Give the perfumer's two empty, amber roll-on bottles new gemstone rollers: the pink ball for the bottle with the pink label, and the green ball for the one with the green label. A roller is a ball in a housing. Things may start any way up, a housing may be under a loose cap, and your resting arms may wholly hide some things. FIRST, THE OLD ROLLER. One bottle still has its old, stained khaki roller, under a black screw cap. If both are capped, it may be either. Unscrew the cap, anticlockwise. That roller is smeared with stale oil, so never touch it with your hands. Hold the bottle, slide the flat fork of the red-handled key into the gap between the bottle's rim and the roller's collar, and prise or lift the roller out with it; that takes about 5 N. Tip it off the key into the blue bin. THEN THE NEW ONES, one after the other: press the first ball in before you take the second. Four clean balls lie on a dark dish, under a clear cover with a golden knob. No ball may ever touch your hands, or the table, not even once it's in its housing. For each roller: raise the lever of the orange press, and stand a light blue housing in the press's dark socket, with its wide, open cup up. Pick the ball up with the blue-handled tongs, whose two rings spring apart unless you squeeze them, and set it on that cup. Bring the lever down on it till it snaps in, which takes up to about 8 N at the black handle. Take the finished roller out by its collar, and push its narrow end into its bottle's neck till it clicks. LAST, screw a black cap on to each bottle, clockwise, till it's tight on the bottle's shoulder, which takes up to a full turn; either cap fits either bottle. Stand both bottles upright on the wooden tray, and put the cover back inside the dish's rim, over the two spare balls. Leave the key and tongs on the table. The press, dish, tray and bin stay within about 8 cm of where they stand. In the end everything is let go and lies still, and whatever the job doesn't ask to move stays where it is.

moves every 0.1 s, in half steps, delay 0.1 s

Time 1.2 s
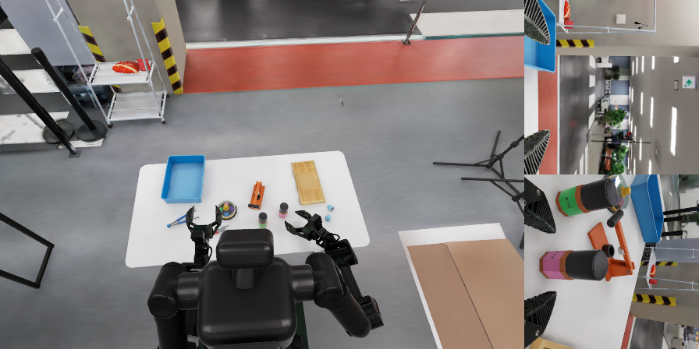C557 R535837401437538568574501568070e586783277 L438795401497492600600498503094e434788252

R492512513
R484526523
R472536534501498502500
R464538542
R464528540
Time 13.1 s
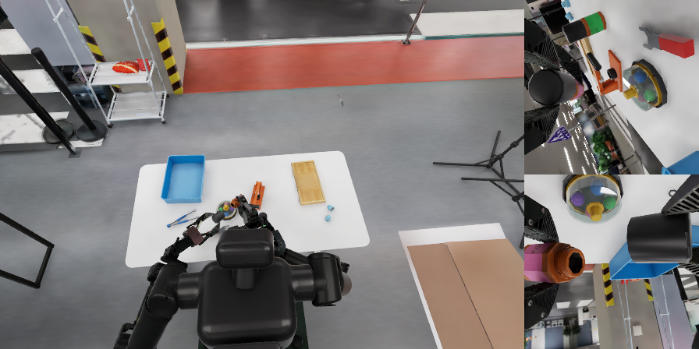C557 R474815414453538580507411546044e571791311 L452812386563534570452446570042e396779258

R623484575459542553490 L450536530532550580490
R623500575460542557490 L452536526532556580490
R627520575463542560490 L452538522532562578490
R629530576469542561490 L454538518531566576490
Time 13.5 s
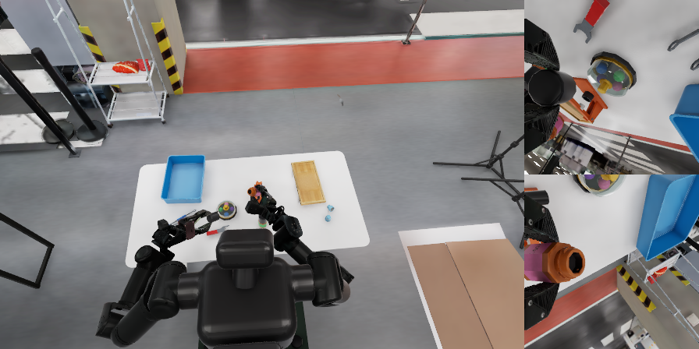C557 R497815428458544580553440560044e569792307 L443820390563556555518421559042e382774274

R628552572472542561490 L447536518531570573490
R624560570476540560490 L447530515528572568490
R612574559482536554490e485504506 L442528511526574565490
R601582554485532549490e495498518 L442524508526578562490
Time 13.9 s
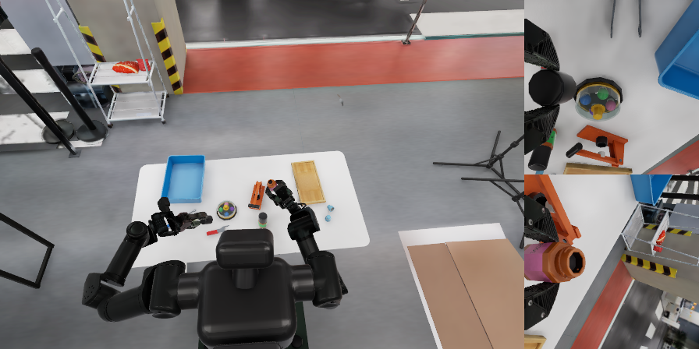C557 R519826442461540583585481549044e562795305 L433828391554576537576438517042e372764294

R572588540491522533490 L435520501522582560490
R549588529496516522490 L434516492518584558490
R518570512496508512490e509494523 L429510481514584556490
R507548503e523492518 L427510465512590555490
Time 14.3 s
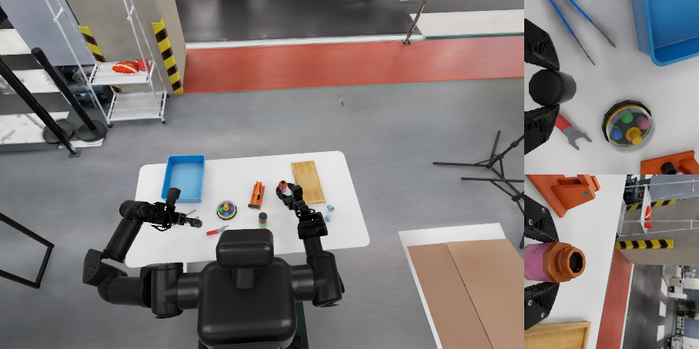C557 R529842447465537586593500538044e561794308 L419834388536591521588474460042e370756307

R498518501500498497517 L415510445503596557490e464410515
R494506499500498500517 L407512426496600557490e466410500
R497498502500498500515 L411510421490590546490e469426483
R498498501500498500507e522494507 L417508419486580536490e474442467
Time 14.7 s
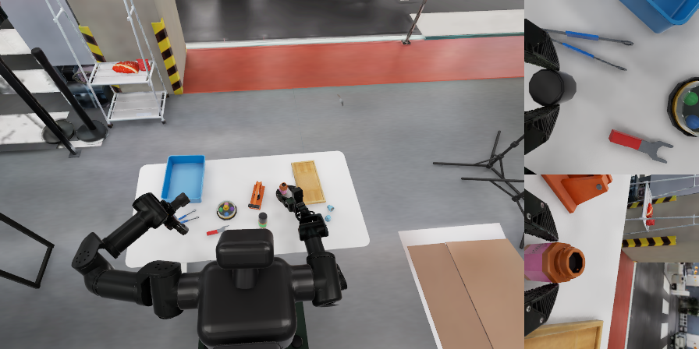C557 R529844447464537586592500538057e564793309 L403835379513599508554500416042e365744309

Re526492506 L444528441489550520490
L474550467493520505490
R496500501 L488548489
L493538493
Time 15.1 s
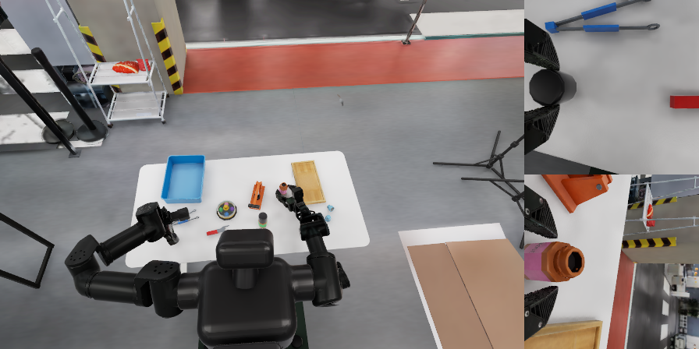C557 R529844448464537585592500539058e566793310 L395842372505600501533499406042e363740306

L499520498500500500517
Re522492504 L498510497500500500517
Re521494505 L497504500500500500515
L497502500498500501508
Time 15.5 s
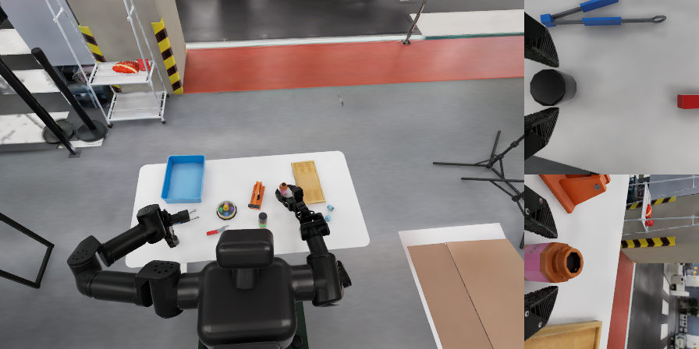C557 R529844448464537586592500539058e567792311 L395845372505600501533499406056e363741306

hold
hold
hold
hold
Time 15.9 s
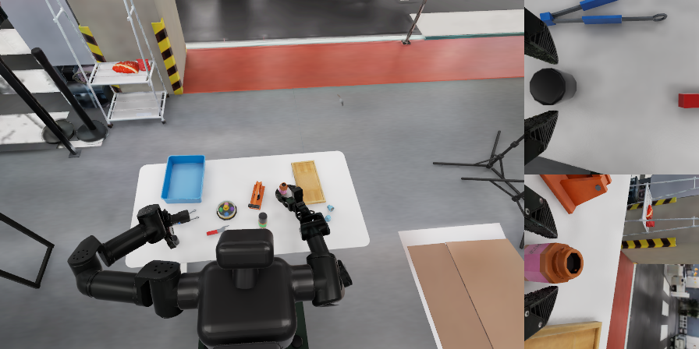C557 R529844448464537585592500539058e568792311 L395845371505600500533498406058e363741306

hold
hold
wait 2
R506492484 L499484498
R513482469 L499468498
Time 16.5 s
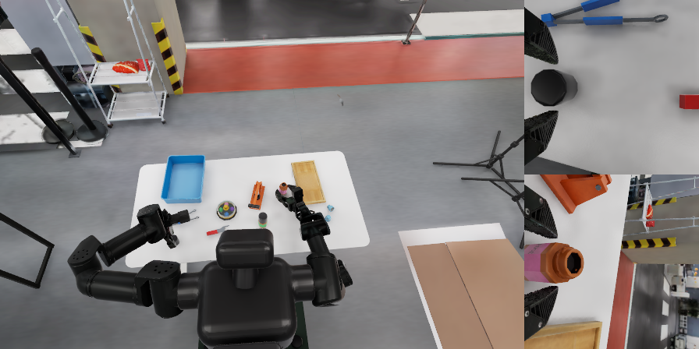C557 R529843447464537586592500539058e570792308 L395844371505600500533498406058e363740306

R523460438500500500511 L497442502
R528440417500500500511 L499422506
R513444386500500500509 L499430508
R496460364 L500446507
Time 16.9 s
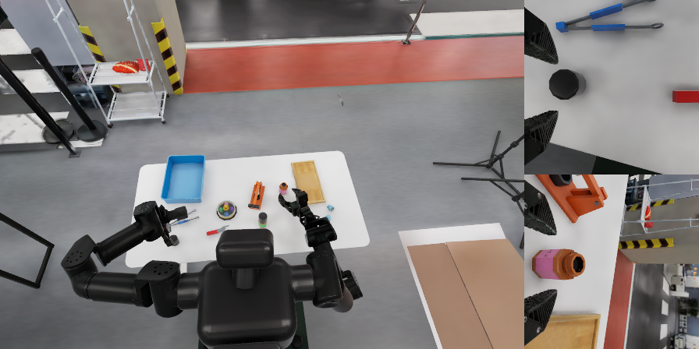C557 R534833433464536586592499538068e577790294 L395832371505600500533498406058e362736304

R474482347 L500472503
R465490349 L501488504
R448498356498496501500
R438502358
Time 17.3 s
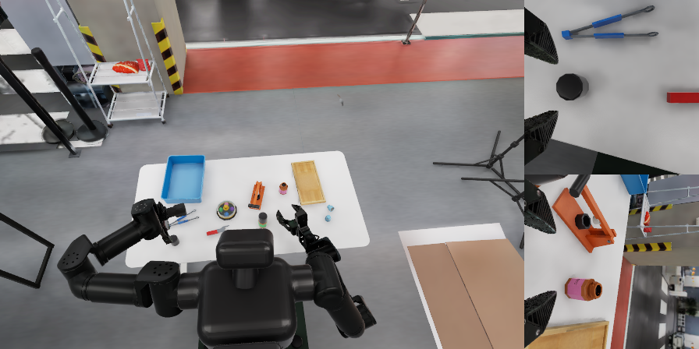C557 R527830404464536586592499539069e580785271 L394829371505600500533498406058e361735303

R418518382
R403528402
R412530451497496502500
R432534489
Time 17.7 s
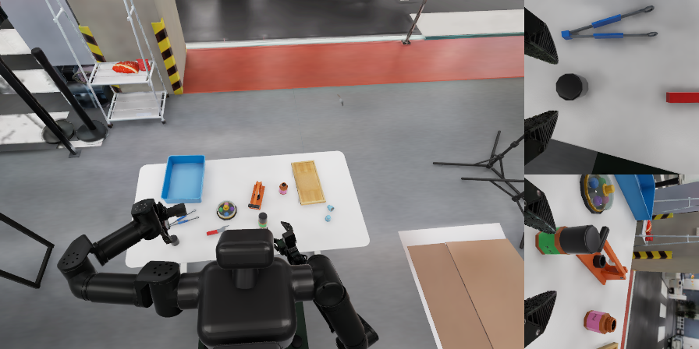C557 R511834386462537585591500541069e577781260 L395829371505600500533498406058e361735303

R468518510
R486504505
hold
hold
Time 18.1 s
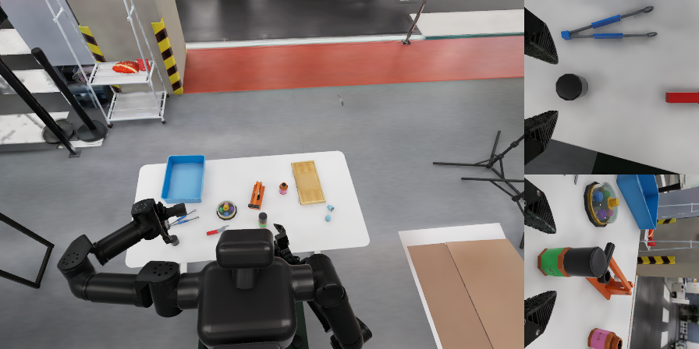C557 R507836387462537584591500541069e573784262 L395829371505600500533499406058e361735303

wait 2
R494514512
R489526522
R482536537
R477538548
R477528548
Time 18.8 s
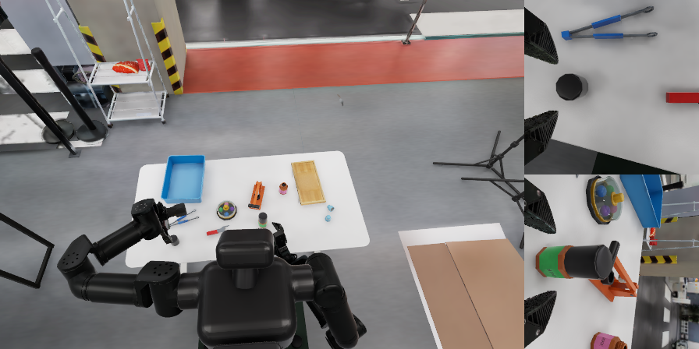C557 R504843394462538585591500541069e571788267 L395829371505600500533499406058e361735303

R481518543e493520549
R488508525501500502460e508510536
R494504509500500500460
R499504498500500500460
